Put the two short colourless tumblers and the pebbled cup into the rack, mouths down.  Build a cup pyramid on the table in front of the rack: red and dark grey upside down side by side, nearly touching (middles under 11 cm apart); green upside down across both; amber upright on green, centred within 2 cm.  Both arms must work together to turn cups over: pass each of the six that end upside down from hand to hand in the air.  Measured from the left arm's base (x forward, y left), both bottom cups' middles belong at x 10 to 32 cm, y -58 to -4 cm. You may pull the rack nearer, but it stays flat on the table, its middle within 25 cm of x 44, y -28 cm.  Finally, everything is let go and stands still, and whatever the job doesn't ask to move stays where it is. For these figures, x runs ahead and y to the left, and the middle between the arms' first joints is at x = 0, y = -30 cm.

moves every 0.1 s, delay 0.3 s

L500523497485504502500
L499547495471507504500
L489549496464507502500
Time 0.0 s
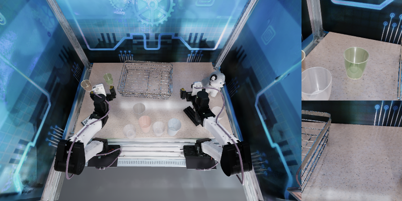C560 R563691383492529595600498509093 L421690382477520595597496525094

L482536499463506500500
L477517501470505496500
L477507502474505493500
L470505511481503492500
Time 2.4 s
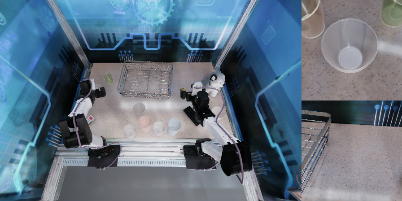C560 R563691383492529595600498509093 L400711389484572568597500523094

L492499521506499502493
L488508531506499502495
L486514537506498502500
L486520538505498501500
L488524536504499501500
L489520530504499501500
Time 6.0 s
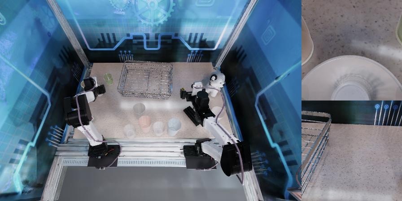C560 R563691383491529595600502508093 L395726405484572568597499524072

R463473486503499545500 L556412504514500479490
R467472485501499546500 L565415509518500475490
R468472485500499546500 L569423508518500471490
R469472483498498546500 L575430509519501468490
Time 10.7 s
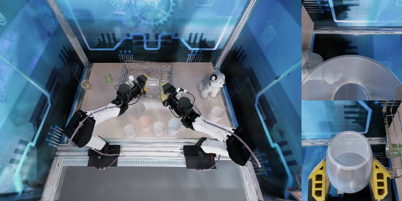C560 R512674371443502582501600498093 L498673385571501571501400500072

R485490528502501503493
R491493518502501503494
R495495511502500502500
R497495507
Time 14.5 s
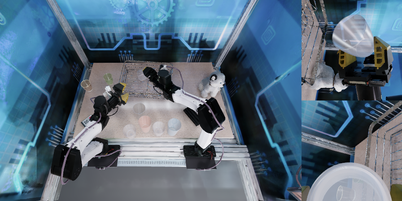C560 R490676406442522579550586512063 L462678371559503581501400503093

R462535505509480458490 L495520495495500500500
R465538501508479459490 L501521498494502500500
R467539500508478459490 L502519499494502500500
R470538497509477461490 L502518500494502500500
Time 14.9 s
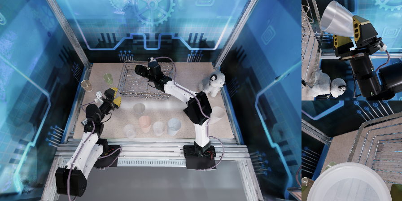C560 R479681415442536574574561528063 L453676364553498585500400498093

R471537496510476462490 L502516500494501500500
R468536497512478468490 L501513500496501500500
R464534500513480474490 L500509500497500500500
R473543496508484480490 L500505500
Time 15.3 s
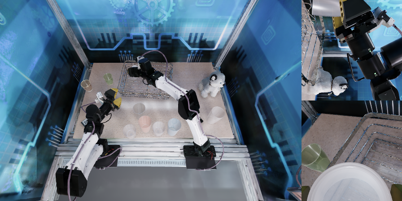C560 R468687419443547567582530548063 L453677363555499584500400499093

R483551493503488483490 L500502501
R493541491499493487490
R495527493499495492490
R496518493499497494490
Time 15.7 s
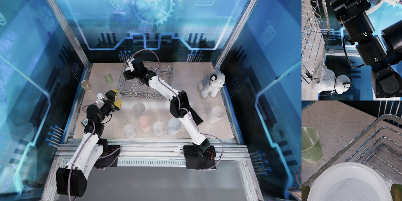C560 R459695421443552563577506564063 L454680363555502583501400502093

R496513493499497496490
R496513493499498496490
R496513493499498496490
R496513493499498496490
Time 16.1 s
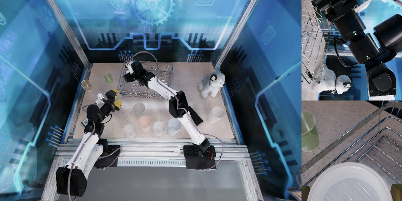C560 R458701421444555562575502566063 L454680363555502583500400503093

R497512494498499497490
R499511497498499497490
R502508500
R502502501
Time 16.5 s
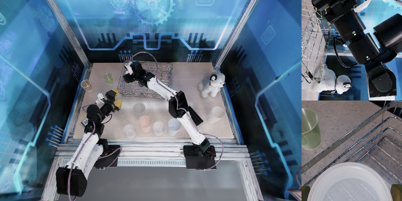C560 R457701420443555561573501568063 L454681363555503583500400503093

R501495502
R501492503
R501491503
R501492503
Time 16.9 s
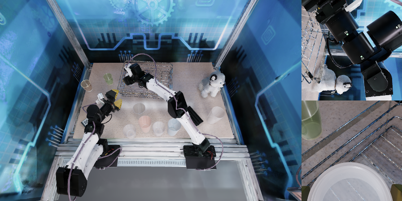C560 R457706418445559559573500569063 L454681363555503583500400503093

R501492503
R500493502
R500494501
R500496501
R500498500
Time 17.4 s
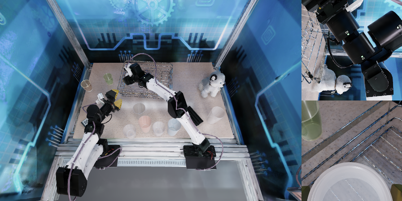C560 R457705418445559559573500569063 L454681363555503583500400503093

R500498500
R500498500
R500498500
R500498500
hold
R500498500
R500498500
hold
R500498500
R495494507505500505490
R490489514509500509490
R491505516508500508490
R493523514505500505490
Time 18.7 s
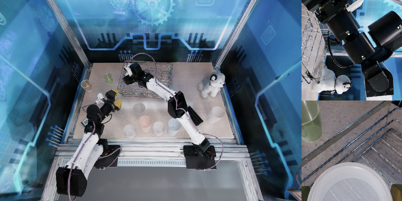C560 R457705419444558559573500569063 L454680363555502583500400502093

R498543509500500500490
R501556506497500497490
R503553503496500496490
R503545502496500496490
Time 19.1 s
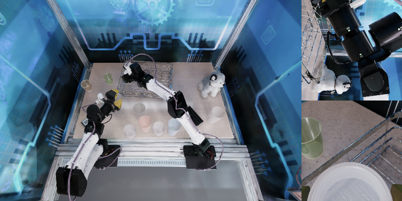C560 R454702422440549564573500568063 L454680363555502583500400502093

R504536499495500496490
R506532498494500495490
R506530498495500495490
R505530498495500495490
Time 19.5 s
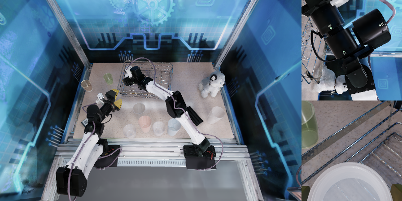C560 R454711422442552562573500568063 L454680363555502583500400502093

R505530498495500495490
R506530498495500495490
R506530498495500495490
R505530498495500495490
R505528498495500496490
R505523498496500496490
R503513498497500498490
R501502499
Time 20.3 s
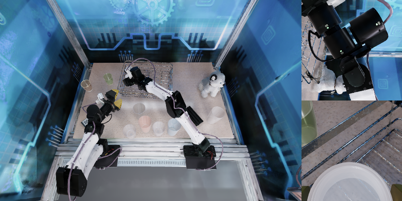C560 R455714422443554562573500568063 L454680363555502583500400502093

R499496500
R498495500
R498495500
R498495500
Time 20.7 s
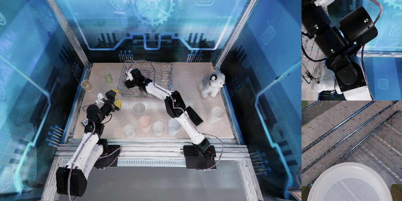C560 R456720421445558560573500568063 L454680363555502583500400502093

R498495500
R499495500
R499495500
R499496501
R499496501
R499495500501500501520
R499495501501500501520
R499496501501500501514
R499496500
R503485496
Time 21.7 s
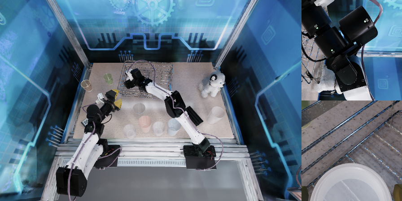C560 R456720421445558559573500568074 L454680363555502583500400502093

R507474492501501500500
R519462475498501497511
R529443461496502496511
R538435444493504493506
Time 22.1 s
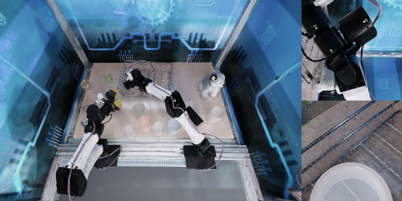C560 R457722421445559559573500568081 L454680363555502583500400502093

R540437434490505491500
R539454424486506487500
R541473418482507482500
R545488415480508478500
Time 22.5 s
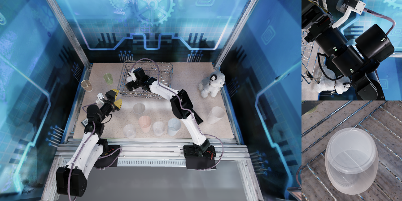C560 R466710410448565556574501568092 L454680363555502583500400502093

R549492415479509476500
R550488417481509477500
R549481420483509479500
R539470429488509486500
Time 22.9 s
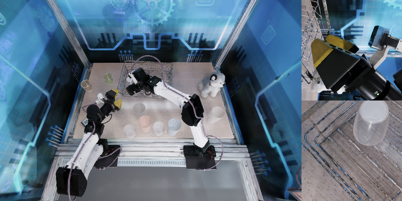C560 R472696387455576547575503566092 L454680363555502583500400502093

R528459437494509492500
R519462442499506498500
R513470444502502501500
R519498461500502496500
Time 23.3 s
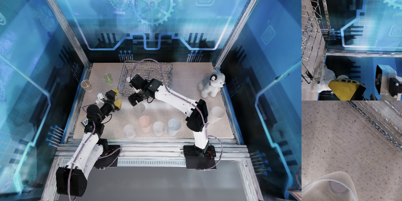C560 R480692364468588535578503563092 L454680363555502583500400502093

R524524480498504490500
R521527497499505489500
R516517503501504492500
R510504505503504495500
